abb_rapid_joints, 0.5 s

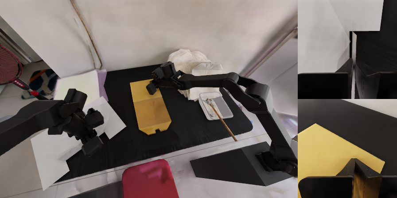R joints 34 147 108 3 -2 -2, 547 -10 15, 65 49 -57, 60 -80 0, 0. L joints -12 93 58 -55 3 49, 262 325 45, 0 -4 -100, -88 -47 3, 0. Camera 84 117 530, 54 -13 -83, -23 -97 1
T_ROB_R: MoveAbsJ [34.0,146.8,108.3,3.2,-2.4,-1.6], vmax, fine, tool0;
T_ROB_R: g_MoveTo 0.0;
T_ROB_L: MoveAbsJ [-12.3,93.4,58.1,-54.5,2.7,49.3], vmax, fine, tool0;
T_ROB_L: g_MoveTo 0.0;

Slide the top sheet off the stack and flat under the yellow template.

T_ROB_R: MoveAbsJ [34.3,146.7,109.3,1.8,-1.9,-1.5], vmax, fine, tool0;
T_ROB_L: MoveAbsJ [-15.1,87.6,52.3,-54.4,2.9,57.3], vmax, fine, tool0;
